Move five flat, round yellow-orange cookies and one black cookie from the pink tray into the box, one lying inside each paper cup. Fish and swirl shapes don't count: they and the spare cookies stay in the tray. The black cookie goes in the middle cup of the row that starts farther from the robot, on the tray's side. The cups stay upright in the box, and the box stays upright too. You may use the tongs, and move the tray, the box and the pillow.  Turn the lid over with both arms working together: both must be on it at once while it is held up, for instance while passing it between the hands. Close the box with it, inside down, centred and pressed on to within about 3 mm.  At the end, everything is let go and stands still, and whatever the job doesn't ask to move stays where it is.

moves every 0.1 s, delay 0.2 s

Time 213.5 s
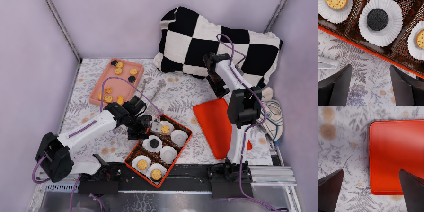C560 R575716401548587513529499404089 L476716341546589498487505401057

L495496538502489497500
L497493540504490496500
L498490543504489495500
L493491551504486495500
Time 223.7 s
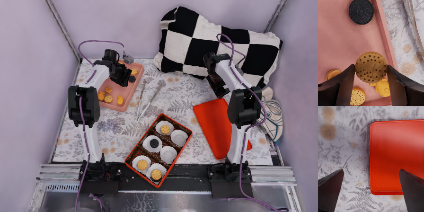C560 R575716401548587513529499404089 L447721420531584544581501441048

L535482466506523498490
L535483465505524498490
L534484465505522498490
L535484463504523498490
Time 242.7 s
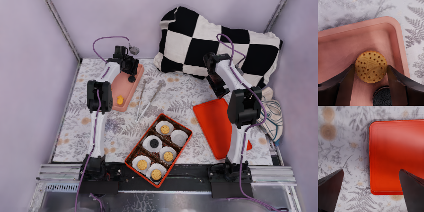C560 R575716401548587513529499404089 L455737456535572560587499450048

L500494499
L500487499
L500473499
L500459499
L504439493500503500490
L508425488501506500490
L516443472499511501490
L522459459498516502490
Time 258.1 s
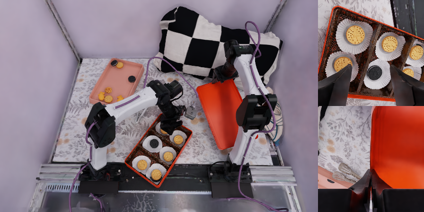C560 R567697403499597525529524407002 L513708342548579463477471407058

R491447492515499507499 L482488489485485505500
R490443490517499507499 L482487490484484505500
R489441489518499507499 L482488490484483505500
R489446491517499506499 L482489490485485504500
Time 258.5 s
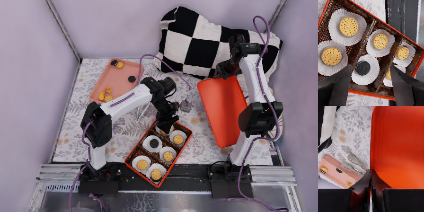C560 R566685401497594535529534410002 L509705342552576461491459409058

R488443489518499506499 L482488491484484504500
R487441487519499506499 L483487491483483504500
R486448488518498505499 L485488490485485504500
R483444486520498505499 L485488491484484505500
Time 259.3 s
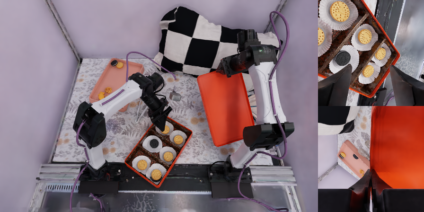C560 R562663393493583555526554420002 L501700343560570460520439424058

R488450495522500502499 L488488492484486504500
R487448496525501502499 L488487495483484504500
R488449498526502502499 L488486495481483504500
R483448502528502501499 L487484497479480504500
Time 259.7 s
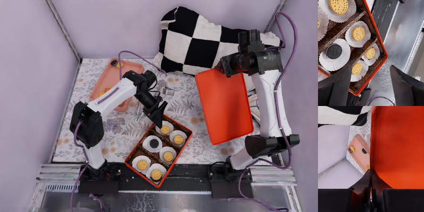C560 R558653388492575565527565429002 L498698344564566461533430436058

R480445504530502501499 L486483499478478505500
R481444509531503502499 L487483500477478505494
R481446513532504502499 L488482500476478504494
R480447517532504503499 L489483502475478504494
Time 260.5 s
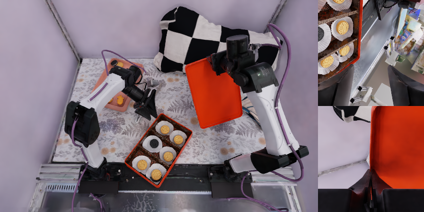C560 R545638389496548588530584455002 L491691351575558467555419482051

R470441517536506506499 L492481512475478503500
R467443514536506506499 L493481515475479502500
R464447513535507506499 L493480518476479502500
R461453510534508506499 L494480522476479502500
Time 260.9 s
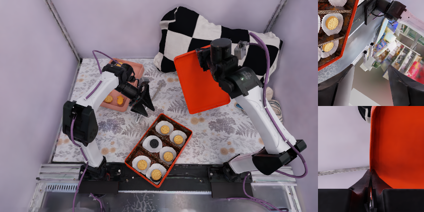C560 R534633394498528596529592473002 L488687355580554473558420511051

R459459508532509507499 L494482524476480502500
R471465505526508507499 L497488518480485501500
R475470499524508508499 L497489518480485501500
R476474493524509509499 L497488520480485501500
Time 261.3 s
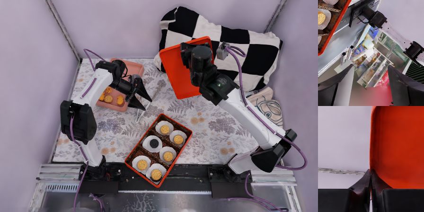C560 R517629397501505600530595495002 L485682363584551480554426539051

R479476490522508509499 L497488520482486501500
R474487486519507509499 L495488524482485501500
R477492484517508509499 L495489525480484501500
R485491484516507509499 L496490522482486500500
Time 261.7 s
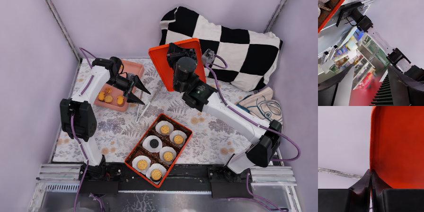C560 R509630397507492599528596506002 L484680368585550484550432554051

R492486486513504508499 L495489527480484500500
R503480491510502507499 L494489531478483500500
R508475493509501507499 L493487539477481500500
R507478493508500505499 L492487543475479500500
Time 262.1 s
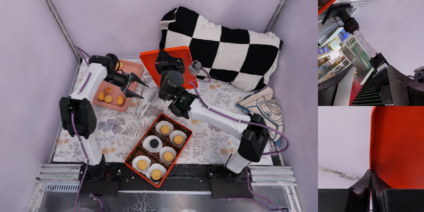C560 R502634394514485598527596511002 L482677376587548489541441569051

R504481494507499504499 L493489541475480500500
R503483495506498503499 L495490537476482500500
R502486495505498503499 L496492532479484499500
R501489496504497502499 L498495521484489499500
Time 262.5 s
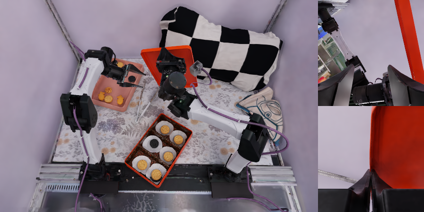C560 R504631393517481597524596514002 L479673390588548498525457587051

R499491496503497502499 L498497517486491499500
R499493497502497501499 L498496517489492499500
R499493497502498501499 L498497518490492499500
R500494497 L498498516491493500500
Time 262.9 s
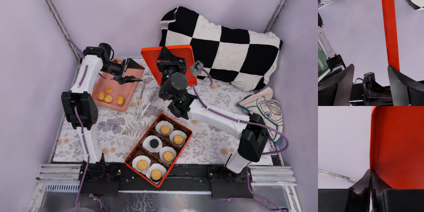C560 R504630393517480596523596516002 L478672395588547500517467593051

R501495498 L498498515492494500500
R502497499 L499498514493495500500
L498500513493495500500
L498501512492494500500
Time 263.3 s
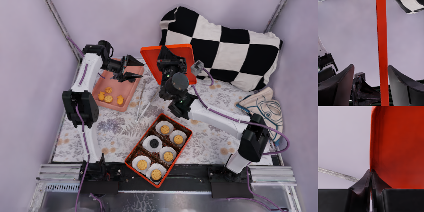C560 R504629392516478596522596518002 L478671399588547503512473595051

R499502500 L498501509493495500500
R499502501 L498501507495496500500
R499502501 L499501506497498500500
R499502501 L499501505
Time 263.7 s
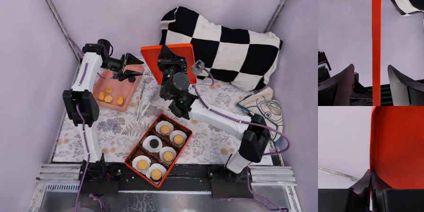C560 R504628392516478596522596518002 L478671401588547504508478597051

R499502501 L499501505
R499502501 L499502504
R500502501 L499502503
L499502502
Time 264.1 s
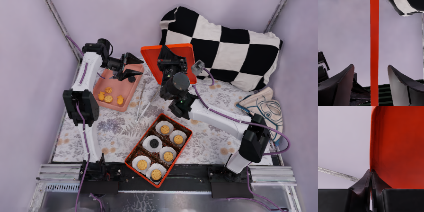C560 R504628392516478596522596518002 L477670402588547504507478597051

hold
R499502500
hold
hold
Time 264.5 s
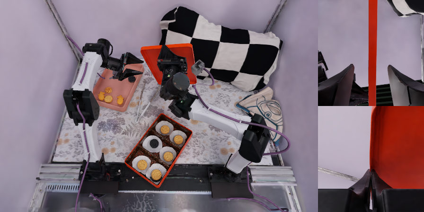C560 R504628392516478596522596518002 L477671403588547504506479598051

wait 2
L511503501
L519505502500500499500
L524507502
L526510500
L525507498
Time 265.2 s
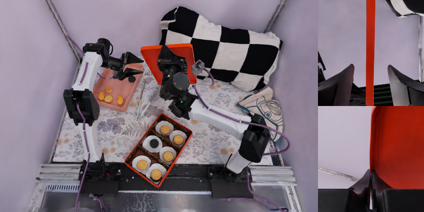C560 R504628392516478596522596518002 L478672404588547505505481598051

L520503498
L516500497503501500500
L514499496504501500500
L514499495503501500500
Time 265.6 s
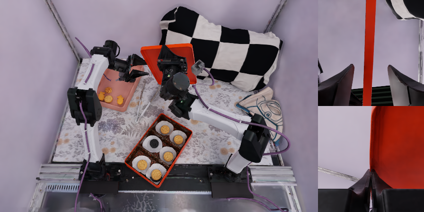C560 R504628392516478596522596518002 L484676405589546503505483598051

L515501494503501501500
L514500494503501501500
L512498493504501501500
L508497493504501501500
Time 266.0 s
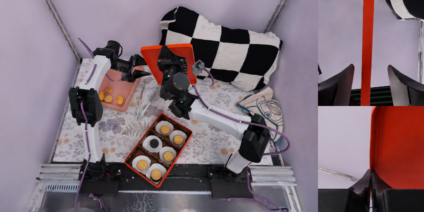C560 R504628392516478596522596518002 L487677406589545503505483598051

L506497493504501501500
L505495493504501501500
L505495493504501501500
L505495492503501501500
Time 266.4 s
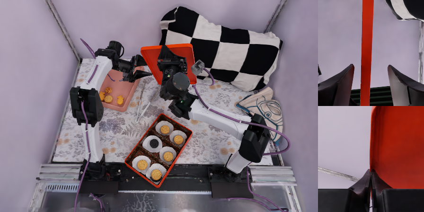C560 R504628392515478596522596518002 L488677406589545503505483598051

L505495493503501501500
L504496495
L501499498
L500503501
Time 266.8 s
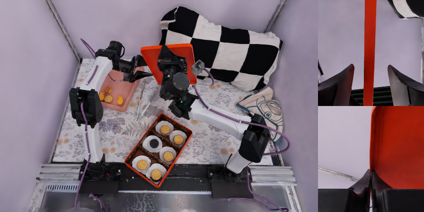C560 R504628392515478596522596518002 L489675404589545503507480598051

L499504502
L499503502
L499502501
L499502501
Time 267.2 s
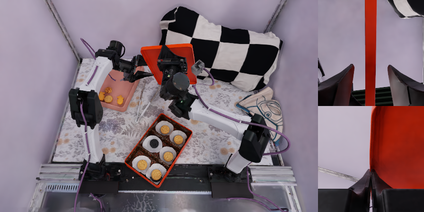C560 R504628392516478596522596518002 L489676404589545504506480598051

L499502501
L499502501
L499502501
L499502501
L502503501499500500487
L505505500499500500487
L506505500500500499485
L507506501500500499493
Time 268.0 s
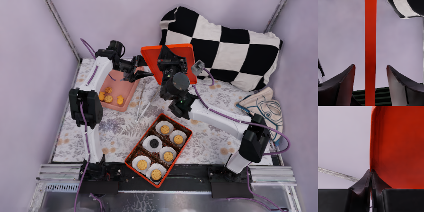C560 R504628392516478596522596518002 L489676404589545504506480598043

L507504500500500499493
L507499499
L505499499
L504498499
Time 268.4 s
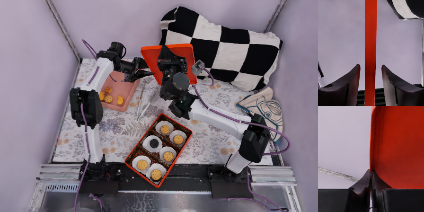C560 R504628392516478596522596518002 L490678404589545504506481598031

L503497498
L503497498
L503498498
L502497498
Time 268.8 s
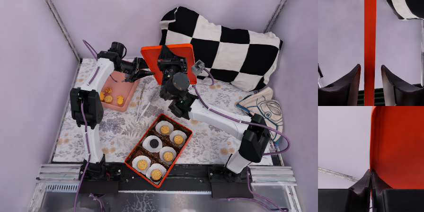C560 R504628392516478596522596518002 L491678404589545504506481598031

L501497498501500500483
L500497499501500500483
L500497499501500500488
L500496499
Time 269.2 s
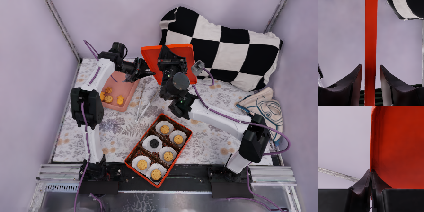C560 R504628392516478596522596518002 L491678404589545503506481598016

L500497499
L500497500
L500497499501500500490
L500497499501500499490
L500497499501500499491
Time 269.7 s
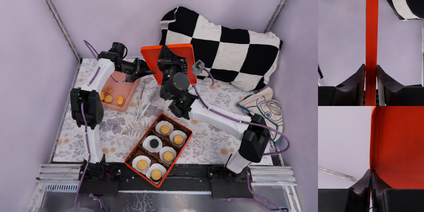C560 R504628392516478596522596518002 L491678404589545504506481598016

L500497500
L500497500
L500497500
L500497500
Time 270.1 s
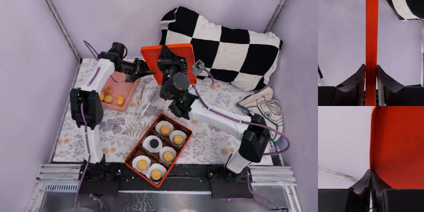C560 R504628392516478596521596518002 L491678404589545504505481598016

L500497500
L500497500
L500498500
L500498500
L500497500
L500498500
L500498500
L500498500
L500498500
L500498500
hold
R500501501500500500523
R500501501500500500523
R500501501500500500520
R499500500
L500502499
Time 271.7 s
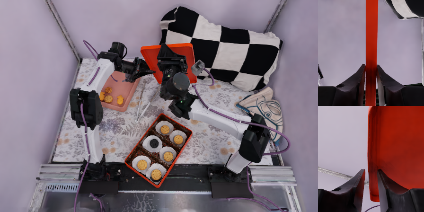C560 R504628392516478596521596518024 L491677404589545505505479598016

L500502499
L500502499
R498503486500499499500 L500502499
R497506471 L500502499
R497509458499499499500 L500502499
R503500462
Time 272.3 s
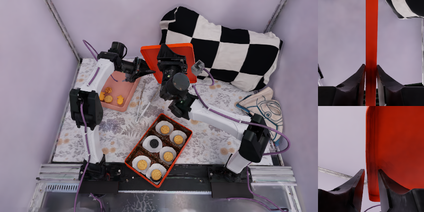C560 R503629391515478596522596518024 L491677404589545505505478597016

R504495461499498495500 L500501500496500500490
R509486461499496493500 L500502501496499501490
R511483462499495493500 L500502501497499501490
R509484456498492490500 L500501503
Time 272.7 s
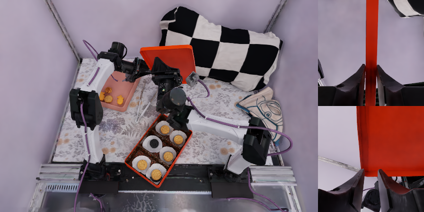C560 R498635381509480598528594517024 L491677403590544504506478597016

R507492456497491486500 L500501503
R506501466496494486500 L500501503
R505506465496492484500 L500501503
R507509464496492482500 L500502503
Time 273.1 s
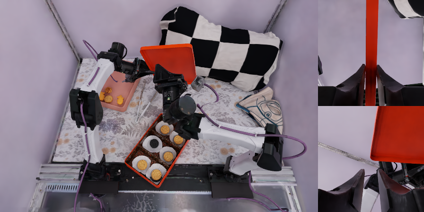C560 R499631368498481598535592519024 L491677403589545504506480598016

R507510470497493484500 L500503502
R510509466497492484500 L500505502
R512512466497491482500 L500506502
R510513472498493485500 L500505502
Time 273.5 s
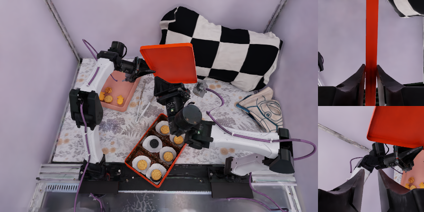C560 R499633357486486598547586520024 L491676403590544504506479598016

R512516469498491484500 L500504501
R514520469499491482500
R512518474499492484500
R514519472499491484500 L497506492508502500490
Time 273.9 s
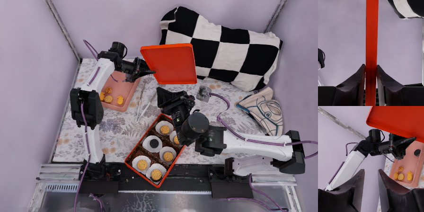C560 R500637348475491596557579523024 L491677404589545504506480598016

R517522473499491483500 L494511485515505499490
R514521476499492485500 L493511484516505499490
R515524474500490484500 L492506479522506498490
R517526475500490484500 L492498476528508497490
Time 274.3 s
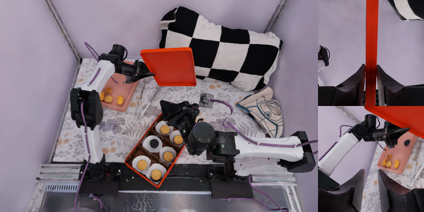C560 R504644338462498592568568529024 L491684401589545502508479597016

R515525479500491486500 L492496477526507497490
R517526477500490486500 L491497477528507496490
R518528478500490485500 L490501477529508495490
R515526480500491487500 L491502479525507496490
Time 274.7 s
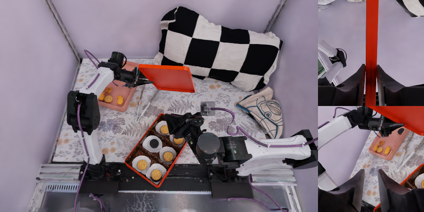C560 R507650331454503589573558536024 L490686396590544505513464592016

R517528480500490487500 L491502477526507495490
R519531481500490486500 L491501475529508494490
R517527484500491489500 L491500476525507495490
R519529483500490488540 L490500475527508494490
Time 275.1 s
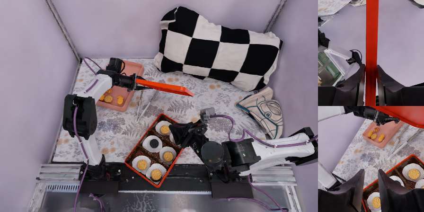C560 R511659324444512582577544547024 L488691389591542508518446582016

R519531483500490488540 L490501475529508494490
R517528485500491489540 L491503475525507495490
R518530485500491488527 L491504473526508495490
R520533486500490488523 L491504472528508495490
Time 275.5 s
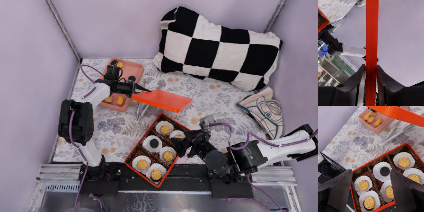C560 R515667318437518576576533555064 L486694382592538510520432571016

R517529487500492490512 L491504474525507495490
R519531487500491489500 L491505472526507495490
R520531487500490488500 L491505472528508494490
R518528490500492490500 L492505475525507495490
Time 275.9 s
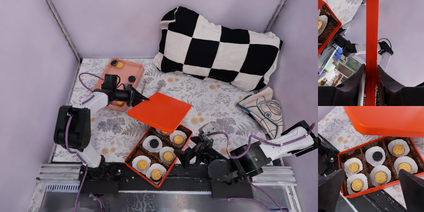C560 R520676313432526568573522565089 L484698375593534512522420556016

R520532490501491489500 L491507472526507495490
R520533490501491488500 L491507471528507495490
R517529491500492490500 L491507473525506496490
R516525493500493491500 L491507472526507496490
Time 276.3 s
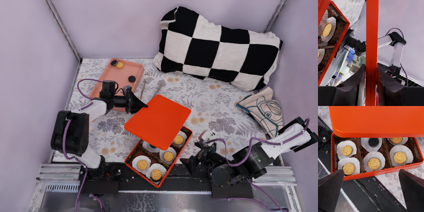C560 R525686309428535560567511573089 L482702368595529512522411539016

R515520495499495493500 L492507473527507496490
R513517495499496495500 L491509472525506496490
R510513497499498497500 L492508474522506496490
R507508500499500499500 L493505480520505497490
